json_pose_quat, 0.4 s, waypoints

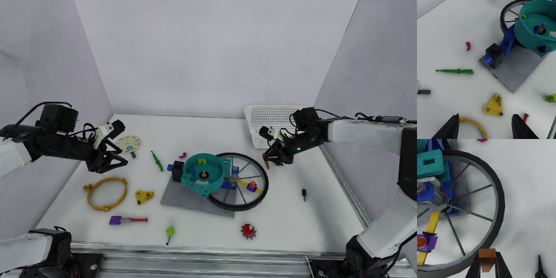R 347 -212 131, 23 63 -74, 93 -37 -3, 15. L 249 281 211, 44 -60 -67, -81 -59 -1, 48. Camera -174 11 666, 75 0 -66, 2 -100 2
{"right": {"position": [0.347, -0.212, 0.131], "rotation": [0.213, -0.774, -0.521, -0.290], "gripper": 0.015}, "left": {"position": [0.249, 0.281, 0.211], "rotation": [0.181, 0.814, -0.418, 0.362], "gripper": 0.048}}

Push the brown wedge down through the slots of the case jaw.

{"right": {"position": [0.332, -0.138, 0.193], "rotation": [0.316, -0.667, -0.528, -0.420], "gripper": 0.000}, "left": {"rotation": [0.181, 0.814, -0.417, 0.361]}}
